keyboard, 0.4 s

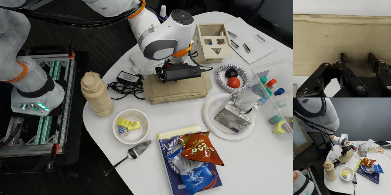R 106 726 458, 0 100 -1, -99 0 -16, 49. Camera 804, 0 89 45, 100 0 0

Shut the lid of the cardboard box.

> a1 f10 w2
